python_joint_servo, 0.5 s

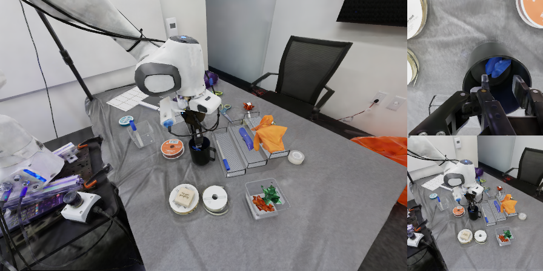R joints -35 26 7 -119 -5 146 -2, 522 -278 109, 1 0 -100, 40 91 1, 34. Camera 307 -658 536, 40 62 -67, 81 -58 -6
arm.servo_j([-0.608, 0.453, 0.116, -2.080, -0.086, 2.547, -0.039])
arm.gripper.move(0.034)

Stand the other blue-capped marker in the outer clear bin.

arm.servo_j([-0.607, 0.440, 0.113, -2.088, -0.089, 2.543, -0.036])
